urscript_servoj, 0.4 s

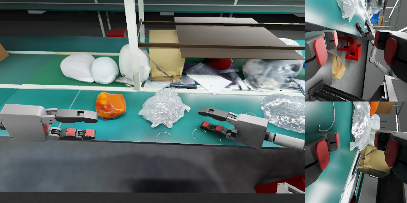R joints 121 -83 118 65 63 -85 4, 642 -285 71, 56 77 -30, 12 29 95, 105. L joints -94 -48 82 -96 -111 86 -16, 494 261 208, 19 -93 -33, 1 -33 94, 106. Torso joints 540. Base. Head 0 46. Camera 137 1 741, 69 0 -72, 1 -100 0
servoj([2.1202, -1.4488, 2.0575, 1.1420, 1.0926, -1.4843, 0.0666]) # right
rq_move(1) # right
servoj([-1.6457, -0.8402, 1.4302, -1.6708, -1.9341, 1.4999, -0.2764]) # left
rq_move(0) # left
set_torso([0.540])
set_base([0.000, 0.000, 0.0000])
set_head([-0.0003, 0.7987])

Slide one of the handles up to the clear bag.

servoj([1.9269, -1.6133, 2.0793, 1.4597, 0.9884, -1.3322, 0.2098]) # right
rq_move(0) # right
set_base([0.000, 0.000, -0.0001])
